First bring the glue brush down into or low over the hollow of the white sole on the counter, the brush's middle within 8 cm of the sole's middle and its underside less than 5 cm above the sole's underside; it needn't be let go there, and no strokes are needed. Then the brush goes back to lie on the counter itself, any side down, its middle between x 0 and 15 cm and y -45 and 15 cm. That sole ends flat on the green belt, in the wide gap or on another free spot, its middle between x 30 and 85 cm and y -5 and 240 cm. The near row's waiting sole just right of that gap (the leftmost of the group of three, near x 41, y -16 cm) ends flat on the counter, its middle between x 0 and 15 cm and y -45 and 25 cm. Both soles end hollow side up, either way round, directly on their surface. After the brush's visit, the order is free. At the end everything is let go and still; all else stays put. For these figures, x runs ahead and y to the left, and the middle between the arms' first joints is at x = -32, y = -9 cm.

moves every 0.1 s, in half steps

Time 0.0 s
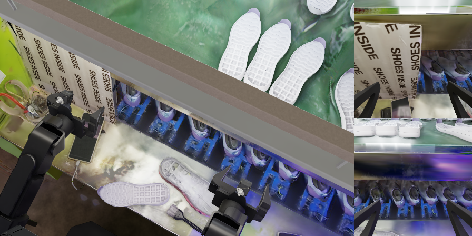C568 R544741304547534582587497451099e499754196 L439748359543540581588500453099e374754261

R494512497494492501494
R487524493488484500494
R483542486478472498482
R479564477467464498486
R475580470461458496477
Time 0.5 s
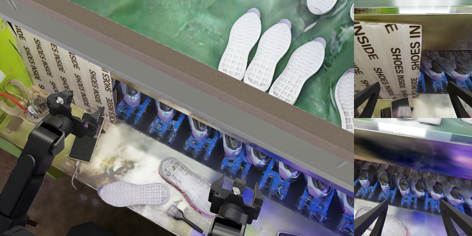C568 R539747303528546584596491473075e507751191 L439748359543540581588500453099e374754261

R470590473461454499484
R474592469459456500476
R475590470459456500485
R475584475461454499478
R483576482462454498486
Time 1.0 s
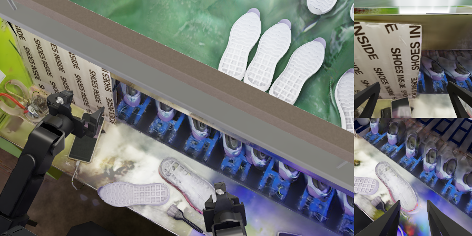C568 R527767296493572569598490520035e524743187 L439748359543540581588500453099e374754261

R487572484461456496493
R485574481461456496500
R480576479463456499500
R485578476461458499500
R488578477460458497500
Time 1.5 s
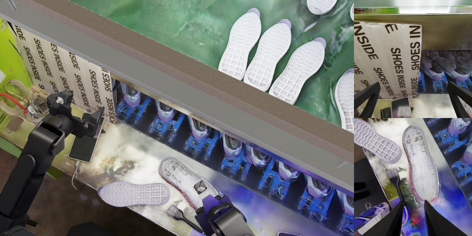C568 R518784291472590534580502560031e537737198 L439748359543540581588500453099e374754261

R486576478461456499500
R488568482465462499500
R488564486468470499500
R478546494477478503500
R479532500486484503500
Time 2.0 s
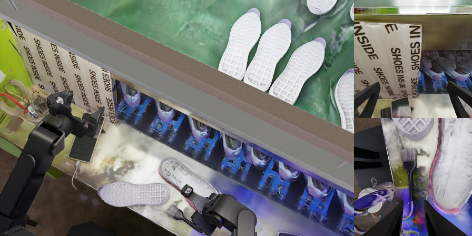C568 R515798286468595501559519579031e541734214 L439748359543540581588500453099e374754261

R492514502492494502500
R500506504
R498500508
R496498509
R496498509
R496498509
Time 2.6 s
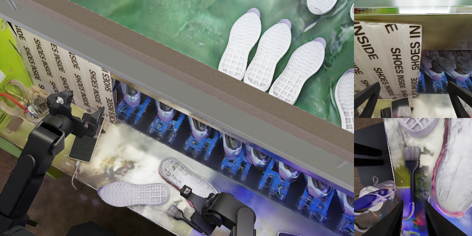C568 R515799286468595498558521579031e541734216 L439748359543540581588500453099e374754261

R497500506
R497500504
hold
hold
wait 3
R489522492
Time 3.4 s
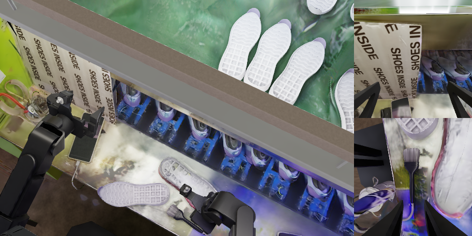C568 R514800287468595499558521579031e540735217 L439748359543540581588500453099e374754261

R480544484
R475570475500500500500
R472588465
R479578461493500504500
R488558470492500502500
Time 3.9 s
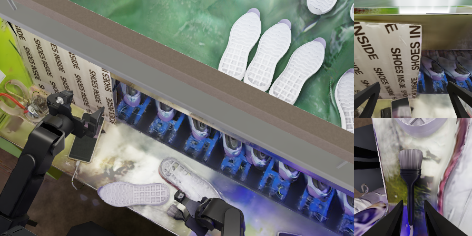C568 R511813286468595501557518580031e536738218 L439748359543540581588500453099e374754261

R498532480493500499500
R499516485
R497506490
R498506492
R498506492
R498506492
R497504495
R499504494
R497504495
R498504496
R497504495
R497504495
R497504495
R497504495
R497504495
R497504495
R497504495500500500468
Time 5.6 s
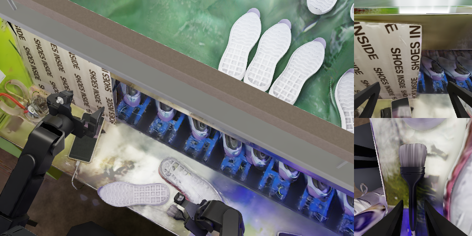C568 R511816284468595499557520580025e536738219 L439748359543540581588500453099e374754261

R497504495500500500468
R497502495500500500482
R497500495500500500489
R497500495501500502489
R497500495501500502489
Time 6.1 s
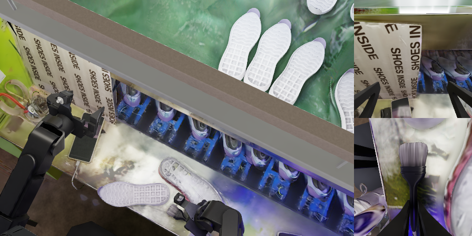C568 R510816284468595499557520580012e536738218 L439748359543540581588500453099e374754261

R496482497497496499490
R495462498497492499490
R477428521503484496490
R468400542506478494490
R434414568509474495490
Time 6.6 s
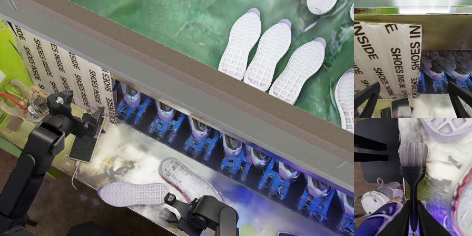C568 R505806282471595489549525584012e534739220 L439748359543540581588500453099e374754261

R407436589508470493490
R384458604510472497490e470490621
R392478602510476497490e466482626
R436508571504482491490
R454530554500492496490
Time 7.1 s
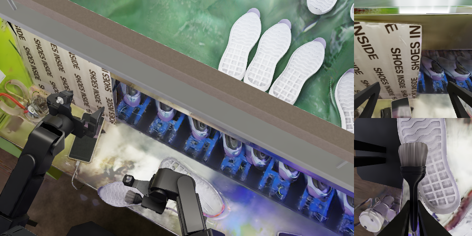C568 R479804298476596487532521593012e525739240 L439748359543540581588500453099e374754261

R472530540
R491522537
R508504532
R515490528
R514484526
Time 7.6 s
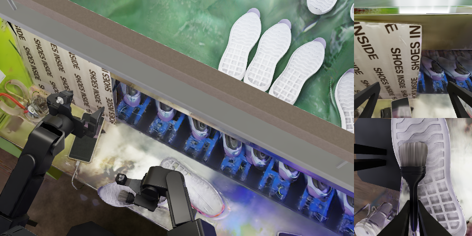C568 R474810300476596484531523592012e520739245 L439748359543540581588500453099e374754261

R514484526505500497490
R515484528505500497490
R513484527
R512488523
R503494510
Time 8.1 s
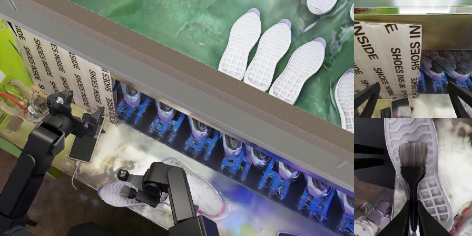C568 R476808303477596486531521593012e521738247 L439748359543540581588500453099e374754261

hold
hold
hold
R513484495501506502490
R528470489501512502490
R561462474505522504490
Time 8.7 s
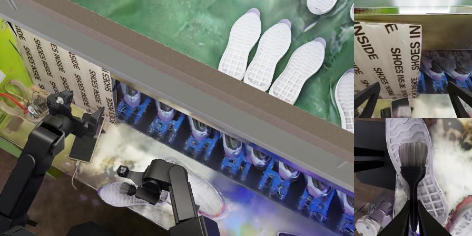C568 R477803304475596489535520591012e523738244 L439748359543540581588500453099e374754261

R599470448505530504490
R630494425502532504490
R633504423501534506490e587474389
R617526434501530506490e567472414
R616548437500522500490
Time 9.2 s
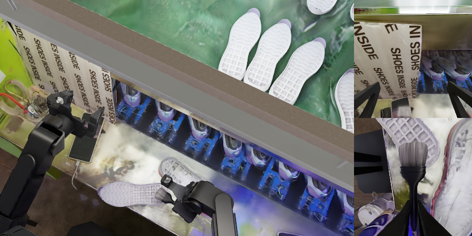C568 R504802294467594501556519580012e539734225 L439748359543540581588500453099e374754261

R572568447496516500490
R546580455492510498490
R524564464493506499490
R514550472493504499490
R503530480
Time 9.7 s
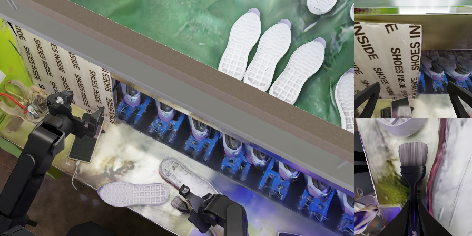C568 R513814289468595502562519576012e540734222 L439748359543540581588500453099e374754261

R497516486
R493506492
R495504491
R495506491
R496504493
R496504493
R496504493
R497504495
R497502495
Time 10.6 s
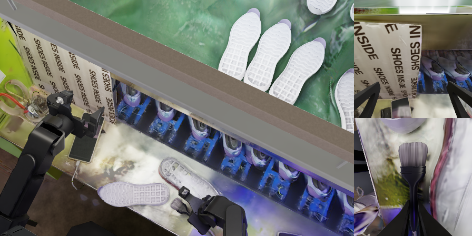C568 R513815288468595501562520576012e540734223 L439748359543540581588500453099e374754261

R498502496
hold
hold
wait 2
R500500500500500500516 L505512488496508505500
R500498500500500500516 L510526476491516509500
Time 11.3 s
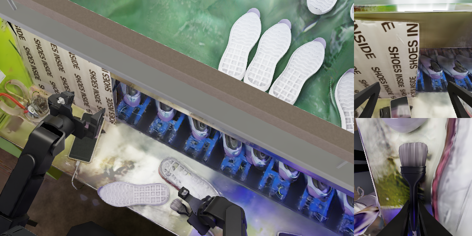C568 R513816288468595501562520576018e540734222 L440748358545542579587500450099e373754262

R500500500500500500514 L514544458485530518500
L517564439477540524500
R502478504 L520580428476544527494
R503458505 L526586422478548526494
R509422516510506501508 L531598415478552526495
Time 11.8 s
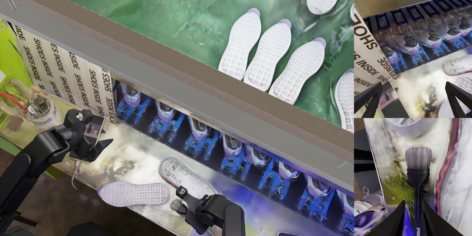C568 R510811288467594500562522575027e540734221 L448763341561563548560503420093e363751266

R519396522514512501508 L531602410480552527500
R540378519525526500506 L540602406485554522500
R547374524532536501500 L552598403489554513500
R537382518536538503500 L555594409493552508500
R532392521538540502500 L555592413499550507500
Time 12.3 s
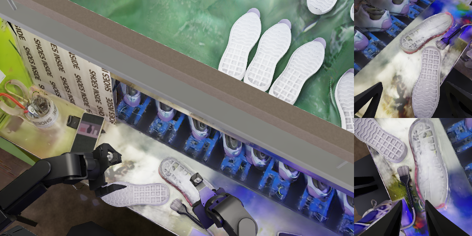C568 R517785295468590530581510557034e543733205 L462785315568573511515500401092e361749273

R528396521539542504500 L546594434498536505500
R529396520538542502500 L540598448496524505500
R531394524538542500500 L526580472497512504500
R527390529538542500500 L526556481496504502500
R518388533537542501500 L515528494
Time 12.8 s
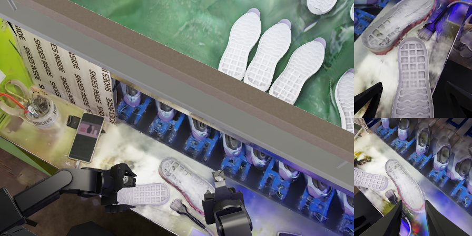C568 R526763301487575564598499520034e536737193 L468802306567574500500501400092e366750277

R501384543539542501500 L511512499
R495380546539542501500e424554532 L509500500
R497378545538542502500 L510498501
R498386542534538500500 L509498500
R497394540529532498500 L509498500
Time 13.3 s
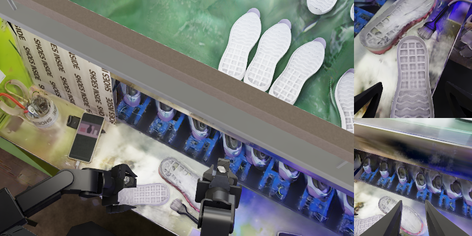C568 R527740310518556581598498480034e519748200 L468803306567574500500500400092e367750277

R501410536524522498500 L509500500
R499426532521514497500 L504502500
R503458514511508499500
R497474511507500501500
R500476509505498497500
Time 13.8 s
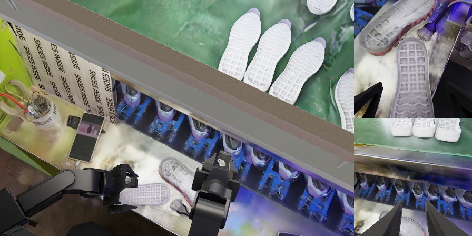C568 R528732313526550583595500470034e514751208 L469803306567574500500500400092e368750277

R502476508505498497500
R502476508505500497500
R502476508
R501480506
R501490502
hold
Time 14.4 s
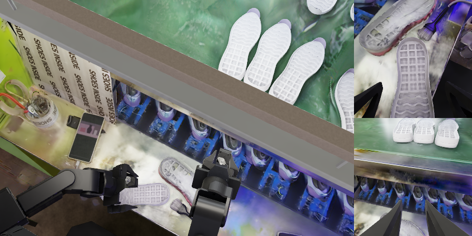C568 R528729314526547584596500471034e514751209 L469803306567574500500500400092e368750277

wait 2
L506514499
L512530500
L511544499
L506550499
L499546498
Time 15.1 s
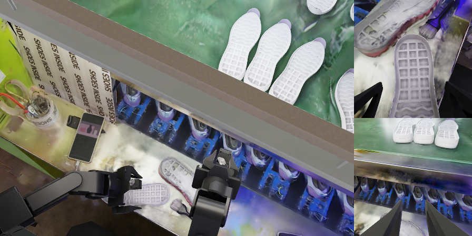C568 R528729314526547584596500470034e514751209 L472811307568574501500501400092e371751278

L495536498
L496518497
L497508499
L502500499
hold
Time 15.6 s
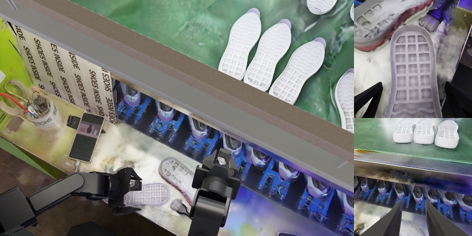C568 R528729314526547584596500470034e514751209 L471814306567574500500500400092e372751279

hold
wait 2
L500500500500500500460
L500500500500500500460
L500500500500500500468
L500500500500500500479
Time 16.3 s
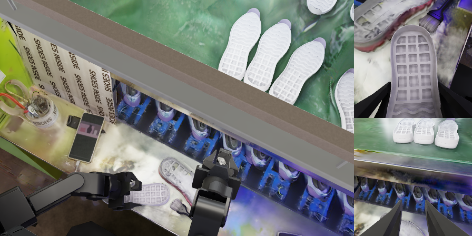C568 R528729314526547584596500470034e514751209 L471814307567574500500500400066e372751279

L500500500500500500480
L500500500500500500480
L500500500500500500480
L500476500
L500452500
L491410512502492495490
L479376528503484489490
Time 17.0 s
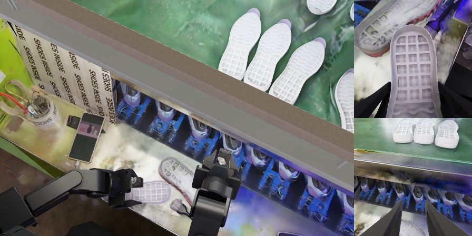C568 R528729314526547584596500470034e514751209 L472804307566575501503498400066e371751277

L457364537506474485490
L438364550508466486490
L434362554508466486490
L442358552508468485490
L447356561510470485490
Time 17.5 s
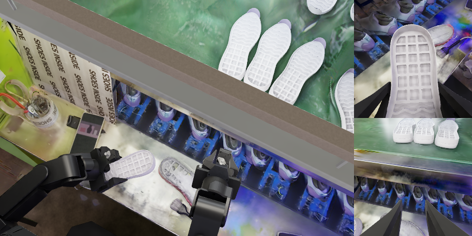C568 R528729314526547584596500470034e514751209 L461774319570568522532498405066e362750268

L448358563513472486490
L452362567512474489490
L459360570512476489490
R498492522498500501500 L469354585516478487490
R499482544496502502500 L475350591517480489490
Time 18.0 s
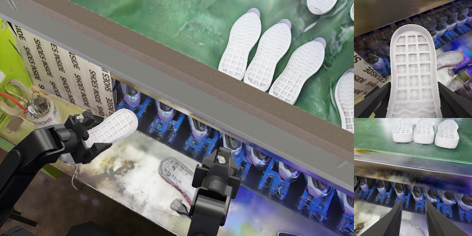C568 R528727316527548584595498470034e515750213 L452745336568562539552497415066e364749274

R497464586496504505500 L485368602514480492490
R491464612490504507500 L498382608512482493490
R491464635486502508500 L518410620506486499490
R497468641486504508500 L531440631502486504490e546450630
R506480645484504509505 L548470633495488507490e547440625
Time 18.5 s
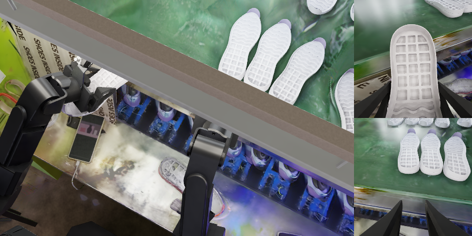C568 R528714343529554579594500466035e517740246 L458721363564558551563498422066e378743300

R503490644480502509505 L553492631493494513490
R512500644480502509500 L555504634491492512490
R515504644480500509500e515394610 L558508632489492513490
R516514642478500510500e513378604 L570512624488496511490
R522516641476500506500 L574516624486498512490e573404583
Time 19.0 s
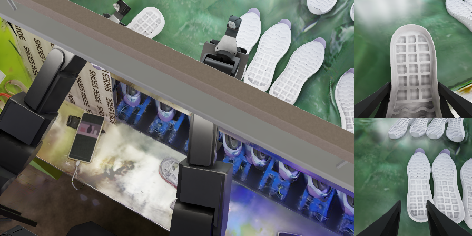C568 R533707378528563573594500465038e520715273 L474719395557566550566501425066e394725324

R513538625480500509500 L569524622485498515490e574390581
R508564612480500509500 L562530621485496515490
R504584571480500509500 L543550588486496512490
R505592538482502510500 L527570558485496510490
R499572510486502508500 L504574528489496508490
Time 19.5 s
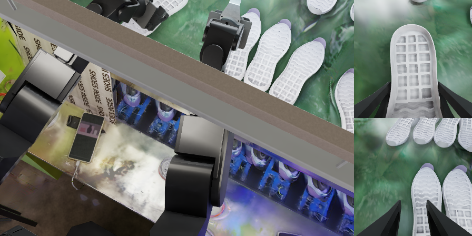C568 R537714397527568568594498465038e518693287 L488725416551573546566501425066e410703338

R491550496490500507500 L489570506490496507490
R486526499496500505500 L491534500
R486522499 L496514497
R486522499e500498500 L497508499
R484522500e500498500 L499508498
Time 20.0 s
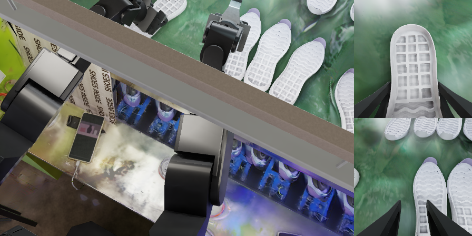C568 R535716397525570567594501465038e517693287 L487730417550574545567500426066e411702338

R498518496 L496510497
R503512496 L498510496
R499506498 L497506499
R498504501 L497506499
L497504499
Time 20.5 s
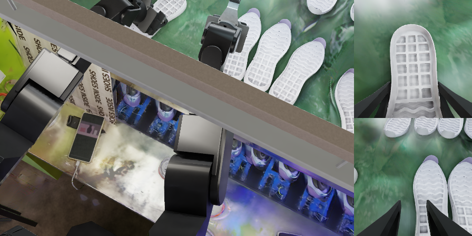C568 R535718396525570566594499465038e517692287 L487731417549575545567500426066e411702338

hold
hold
hold
hold
R500514491500496500500 L498502501500500500530
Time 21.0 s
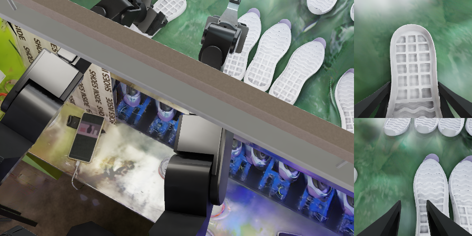C568 R535718396525571566594500465038e517693287 L487731417549575545567500426068e411702338

R500530484500492500500 L498502501500500500530
R501546481503494501500 L497502499500500500524
R515560478500498500500 L497502499500500500505
R523548483 L496478497
R521532489 L496452497
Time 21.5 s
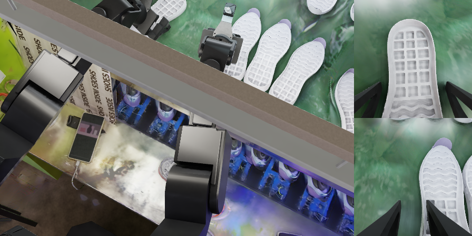C568 R532727395521571568596500470038e518700284 L487731416548576543566500425094e409704336

R517516493 L479426477507498492500
R516514491 L453416460509496488500
R516514491 L421446434517496486500
R516514491e517496493 L403478418521492484500
R516516491e517496493 L402492403520494482500
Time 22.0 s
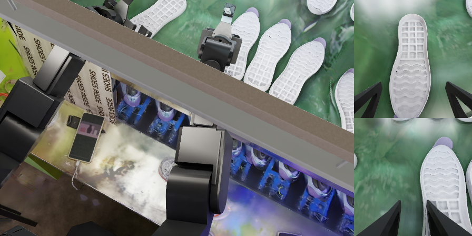C568 R532728395520570568596501471038e518700284 L472724401552569551570500429094e395722327

R522510490497502495500 L403490400518494483500
R509504495 L404476407523492483500
R504504498 L403476405523492483500
L411486412518494488500
L419488423515494490500
